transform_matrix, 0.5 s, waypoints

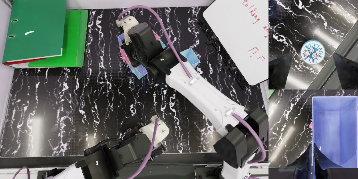R 458 35 145, 60 43 -67, 57 -82 -1, 2. L 155 -5 118, 39 -56 -73, -82 -57 0, 84. Camera 141 26 762, 27 0 -96, -2 -100 -1
right matrix: 0.554 0.573 0.604 0.458 0.380 -0.820 0.429 0.035 0.741 -0.008 -0.672 0.145; gripper: 0.002
left matrix: 0.417 -0.819 0.394 0.155 -0.595 -0.573 -0.564 -0.005 0.688 0.000 -0.726 0.118; gripper: 0.084

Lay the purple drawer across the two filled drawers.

right matrix: 0.554 0.573 0.604 0.459 0.374 -0.819 0.434 0.036 0.744 -0.015 -0.668 0.134; gripper: 0.000
left matrix: 0.418 -0.819 0.393 0.154 -0.596 -0.574 -0.562 -0.005 0.686 0.000 -0.728 0.119; gripper: 0.083
